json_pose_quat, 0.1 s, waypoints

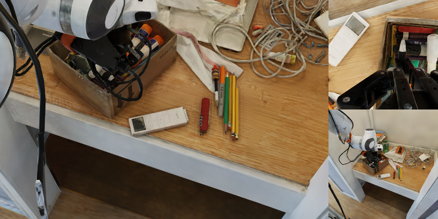R 580 69 111, -2 -2 -100, 18 98 -2, 10. Camera 85 -266 930, 46 21 -86, 41 -91 0
{"arm": {"position": [0.580, 0.069, 0.111], "rotation": [0.011, -0.091, -0.996, 0.009], "gripper": 0.010}}

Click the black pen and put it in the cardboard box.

{"arm": {"position": [0.590, 0.071, 0.090], "rotation": [-0.001, -0.079, -0.997, 0.002], "gripper": 0.000}}
